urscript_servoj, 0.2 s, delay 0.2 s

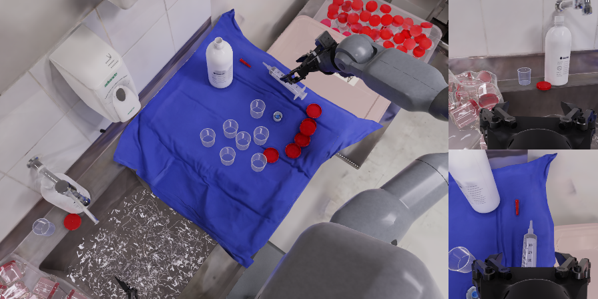R joints 0 -20 -54 92 86 -33 -15, 390 -655 391, 54 -3 -84, -6 -100 0, 89. L joints 97 -73 -34 -128 -12 19 2, 417 218 375, 95 -15 -29, -16 -99 -1, 89. Camera 148 26 1498, 21 -28 -94, -80 -60 0
servoj([0.0009, -0.3529, -0.9499, 1.6100, 1.5003, -0.5770, -0.2631]) # right
rq_move(0) # right
servoj([1.7015, -1.2757, -0.5995, -2.2401, -0.2030, 0.3255, 0.0324]) # left
rq_move(0) # left

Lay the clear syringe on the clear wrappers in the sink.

servoj([-0.0794, -0.2804, -0.9314, 1.5489, 1.5465, -0.5798, -0.2063]) # right
